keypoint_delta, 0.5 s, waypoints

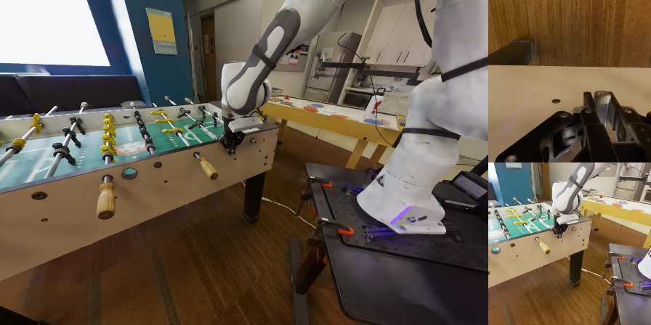R -39 348 619, -2 100 5, -81 1 -58, 17. Camera 415, 3 55 84, 100 -5 0

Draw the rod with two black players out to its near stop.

R571499403483500489511500510
